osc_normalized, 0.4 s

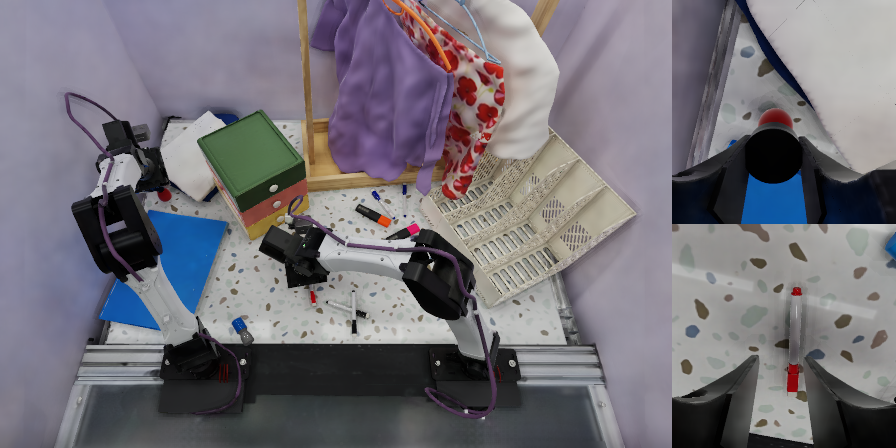R 198 86 42, 37 12 -92, 20 -98 -5, 40. L 452 494 78, 53 17 -83, 31 -95 1, 39. Camera -167 11 968, 49 0 -87, 0 -100 0

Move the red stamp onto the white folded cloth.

[0.004, 0.004, -0.059, -0.006, 0.000, 0.003, 0.08, 0.001, 0.003, -0.062, 0.001, -0.003, 0.004, 1.00]
